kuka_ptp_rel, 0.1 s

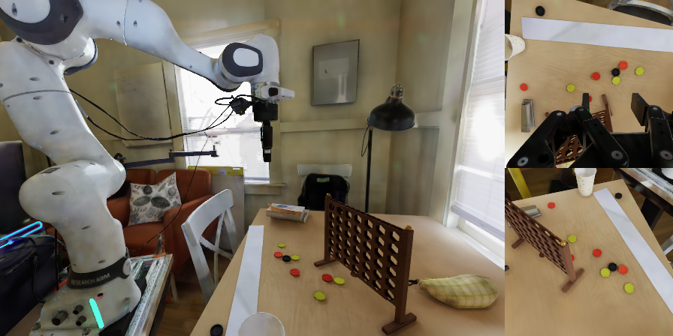R joints 0 -15 12 -123 -1 106 23, 458 95 397, -3 -7 -100, 18 98 -7, 53. Camera 309 -522 492, 16 97 -19, 98 -17 -5

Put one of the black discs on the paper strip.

PTP_REL {A1 0.12, A2 0.61, A3 0.15, A4 0.55, A5 0.30, A6 0.41, A7 0.70}
GRIP(53.6)
